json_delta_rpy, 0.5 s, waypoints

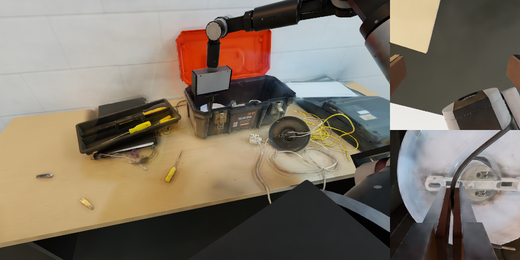R 642 -401 88, 0 0 -100, -18 -98 0, 2. L 493 462 278, 0 1 -100, -100 0 0, 74. Base. Head -30 42. Camera 121 -31 539, 64 -37 -67, -50 -87 0

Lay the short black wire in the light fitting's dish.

{"right": {"position": {"x": -0.4, "y": -0.8, "z": -15.6}, "rotation": {"roll": -0.3, "pitch": 0.3, "yaw": 0.0}, "grip": 0.21}, "left": {"position": {"x": 0.0, "y": 0.0, "z": -0.1}}}
